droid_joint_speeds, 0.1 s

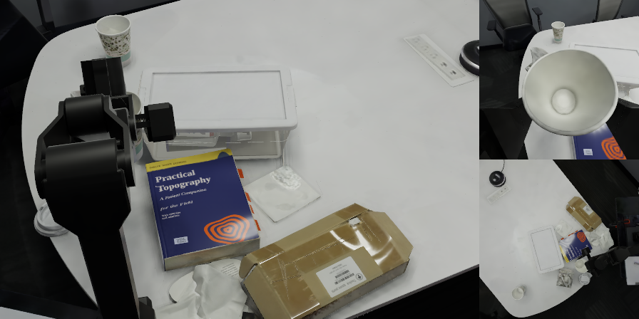R joints 22 99 51 7 0 0, 415 169 233, 69 28 -67, 38 -93 1, 78. Camera -247 -179 922, 67 14 -73, 20 -98 0

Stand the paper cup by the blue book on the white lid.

[-0.31, 0.66, 0.99, -0.34, 0.03, 0.03, 0.11]
